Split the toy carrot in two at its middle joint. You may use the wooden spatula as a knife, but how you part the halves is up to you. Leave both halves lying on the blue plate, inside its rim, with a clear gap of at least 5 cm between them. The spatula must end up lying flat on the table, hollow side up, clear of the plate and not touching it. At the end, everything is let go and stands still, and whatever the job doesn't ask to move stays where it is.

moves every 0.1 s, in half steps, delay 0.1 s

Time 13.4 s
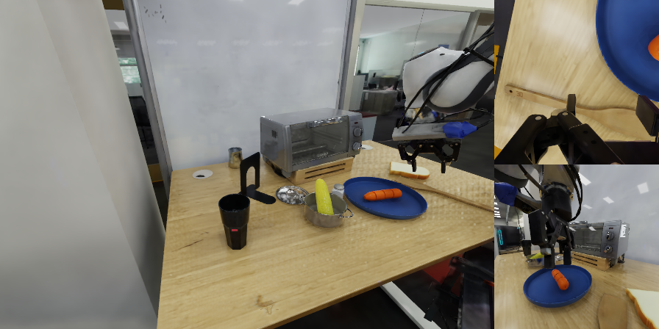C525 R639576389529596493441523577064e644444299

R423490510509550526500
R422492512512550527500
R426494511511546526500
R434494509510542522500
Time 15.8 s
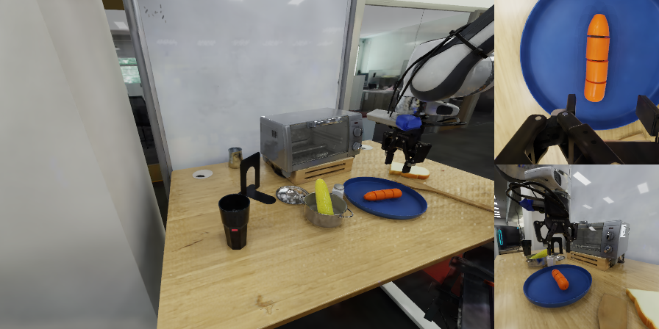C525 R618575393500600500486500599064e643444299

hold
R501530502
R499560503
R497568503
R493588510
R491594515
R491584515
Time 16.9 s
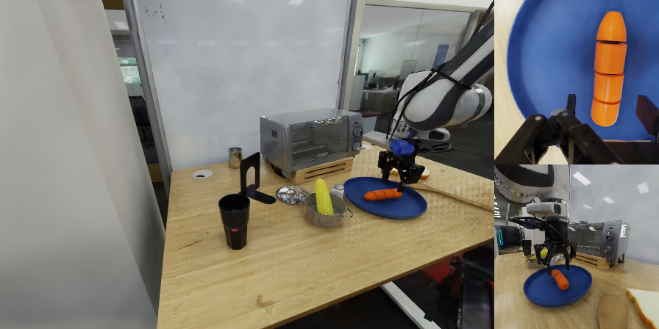C525 R618593392500600500486500599064e640447311

R491544515
R491538515
R491536515
R491534515
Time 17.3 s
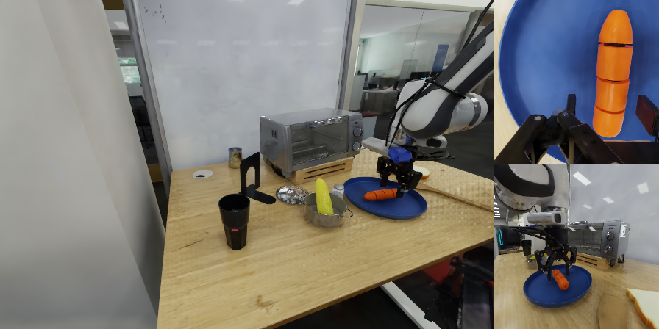C525 R618597392500600500486500599064e639448314

R491530515
R491528515
R491528515
R491524515500498500460
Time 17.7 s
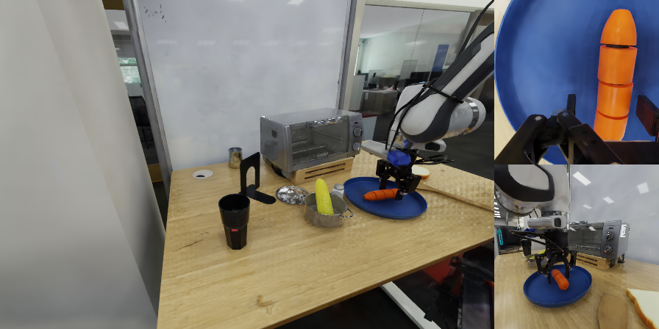C525 R618599392500600500486500599064e638449316

R491520515500498500460
R491516515501498502460
R490514517501498502460
R492514517501498502460
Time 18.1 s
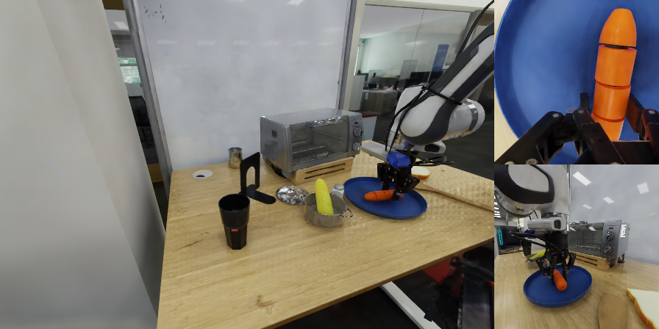C525 R618600392500600500486500599032e638449317

R493514514500498500468
R496514511500498500468
R498514505500498500468
R499514503
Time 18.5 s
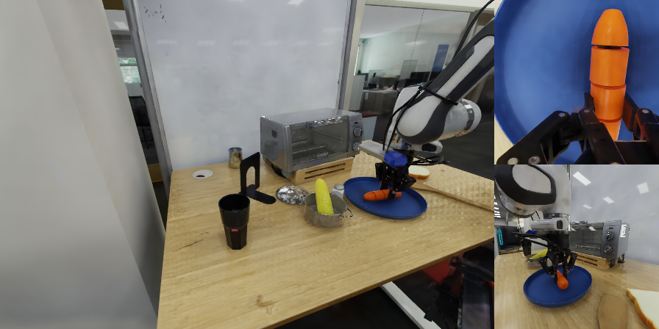C525 R617600394500600500486500599032e637450318

R500500500
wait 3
R516476511501500488490
R530454524503500477490
R548450536504500465490
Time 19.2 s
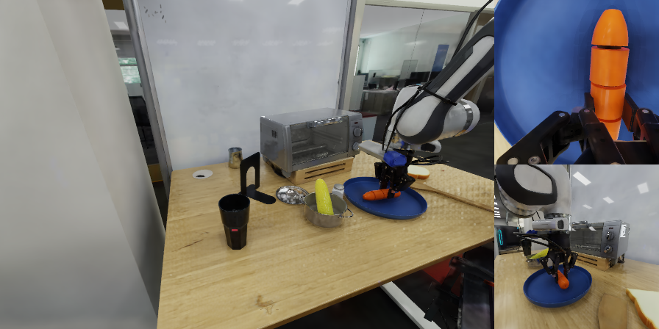C525 R618599395502600501485500599032e637450318

R555450541505502463490
R555456537504504465490
R544466525504504474490
R539476520503504477490
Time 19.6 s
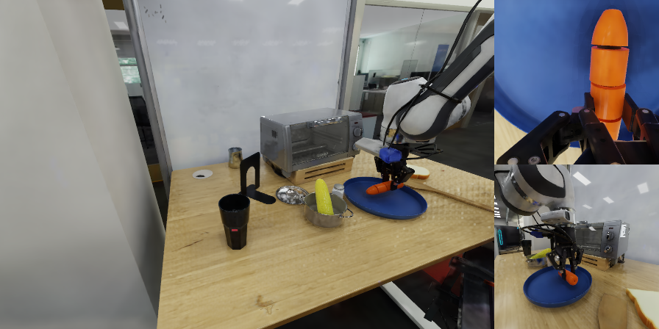C525 R623595401517599503484500599032e637450318

R536482517503502477490
R534484518503502477490
R532486519504502479490
R530484518503504481490
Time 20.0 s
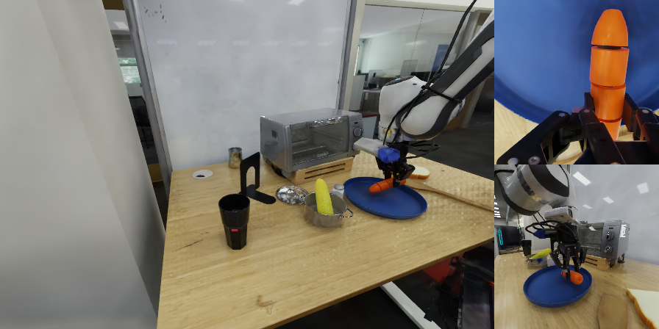C525 R627594404524597503484500599032e636450319

R531484517503504481490
R531482517504502483490
R529482516504502483490
R525482511504502485490
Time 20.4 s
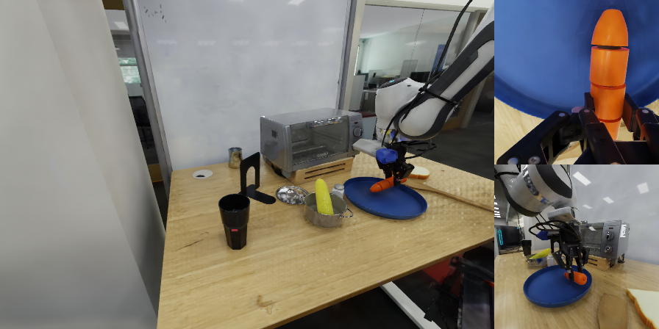C525 R629594406529596504484501599032e636451321

R520484506503502488490
R517484504504502489490
R517484504502502490490
R517482504503502492490
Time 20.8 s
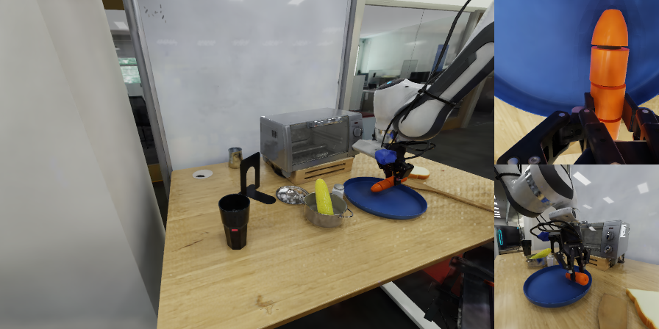C525 R629594406530595504484501599032e635452321

R517482504503502492490
R512484501504502494490
R508486499
R503488497
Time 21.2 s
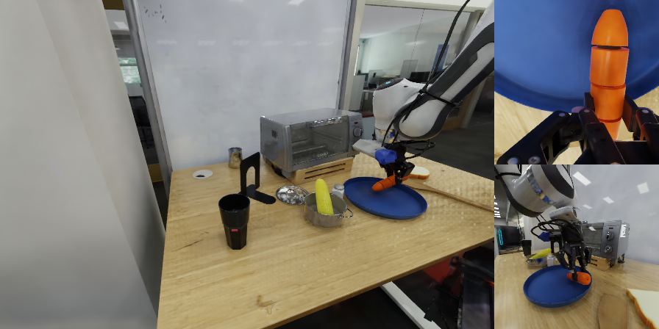C525 R631593407534594505485500599032e635452321

R502490495
R500492496
R500494496
R499498494
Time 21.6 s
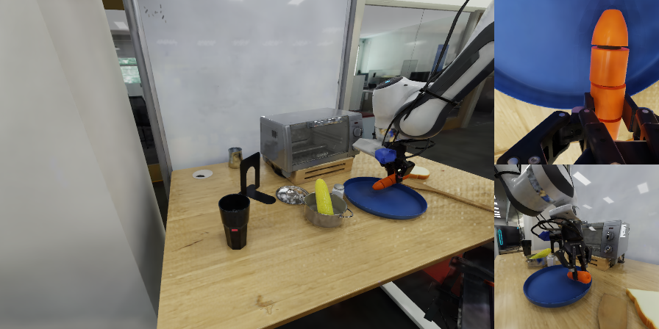C525 R631592407534594505485500599032e635451320

R501500493
R501502493
R499502494
hold
